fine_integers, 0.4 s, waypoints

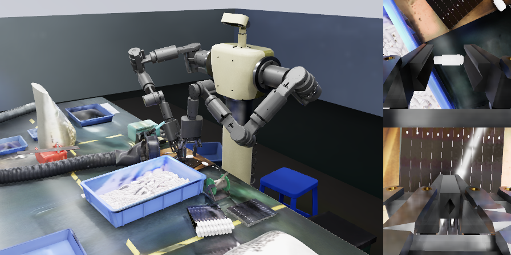R 253 -146 32, -13 36 -92, 94 35 1, 0. L 308 11 129, -8 -23 -97, -92 38 -1, 34. Camera 1243 1419 878, -52 -78 -34, -83 56 0
25304,-14619,3201,-15992,-23014,-3297,0,30834,1050,12856,16347,-24427,2170,3406

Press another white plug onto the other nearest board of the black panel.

25314,-14628,3214,-16012,-22997,-3299,0,20666,-2851,9224,7844,-27158,2185,3078
